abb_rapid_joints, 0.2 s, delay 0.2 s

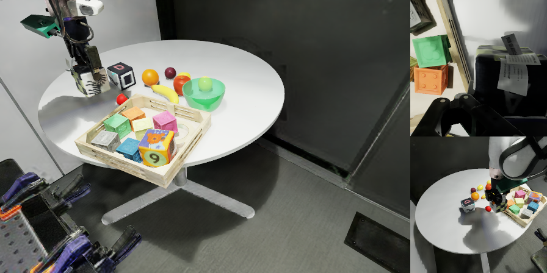R joints 22 19 8 -123 -4 140 35, 484 285 159, -3 -2 -100, 0 100 -2, 76. Camera 215 -418 492, 56 49 -67, 65 -76 -1
MoveAbsJ [22.0,19.0,8.5,-123.2,-4.5,140.5,34.5], vmax, fine, tool0;
g_MoveTo 75.6;

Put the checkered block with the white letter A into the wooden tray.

MoveAbsJ [17.3,14.1,6.8,-130.8,-3.4,145.1,27.2], vmax, fine, tool0;
g_MoveTo 36.2;
